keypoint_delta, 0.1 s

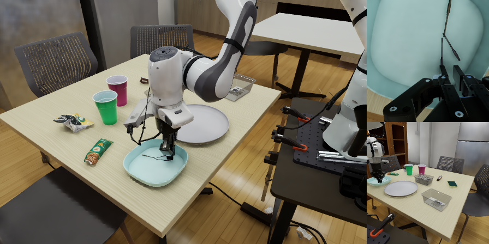R -44 554 604, 1 100 3, 21 -3 98, 16. Camera 583, 0 58 82, 100 1 0

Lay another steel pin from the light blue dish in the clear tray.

R492509498500500497497502489
